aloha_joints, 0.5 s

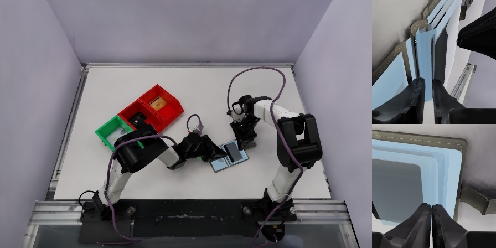R joints 11 105 66 -54 -11 -10, 262 -225 30, -7 18 -98, 35 -92 -20, 0. L joints -55 125 51 50 13 -85, 235 -150 18, 34 -85 -40, 16 -37 92, 9. Camera -166 12 948, 51 0 -86, 0 -100 0
[-0.960, 2.183, 0.885, 0.873, 0.221, -1.484, 0.11, 0.191, 1.829, 1.157, -0.938, -0.190, -0.171, 0.00]

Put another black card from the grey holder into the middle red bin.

[-0.964, 2.199, 0.919, 0.860, 0.215, -1.487, 0.12, 0.194, 1.855, 1.145, -0.910, -0.190, -0.172, 0.00]
